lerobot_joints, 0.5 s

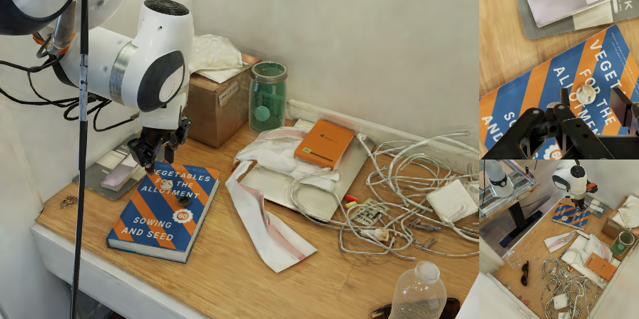R joints 2 27 22 -119 1 147 112, 542 273 94, -1 20 -98, 100 -2 -1, 47. Camera 116 -314 662, 59 51 -62, 66 -76 0
{"j1.pos": 1.9, "j2.pos": 27.1, "j3.pos": 22.0, "j4.pos": -119.4, "j5.pos": 1.4, "j6.pos": 147.3, "j7.pos": 112.0, "grip.pos": 53}

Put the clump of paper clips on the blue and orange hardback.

{"j1.pos": -9.7, "j2.pos": 26.8, "j3.pos": 37.1, "j4.pos": -128.0, "j5.pos": 17.0, "j6.pos": 151.0, "j7.pos": 90.7, "grip.pos": 62}
